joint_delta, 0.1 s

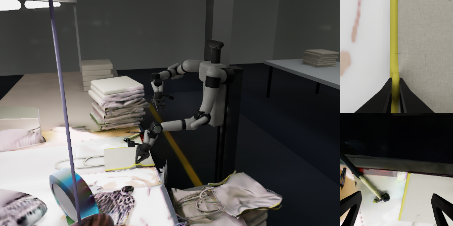R joints -4 73 -6 -141 -25 -49 -91, 314 -189 243, 3 0 -100, 6 100 1, 89. L joints -7 0 -6 -83 2 59 -1, 561 137 52, 50 -8 -86, -14 -99 1, 9. Camera 938 1686 942, -33 -88 -34, -93 35 0

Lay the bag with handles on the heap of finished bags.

R500500500500500500500499 L546556508368538556496491
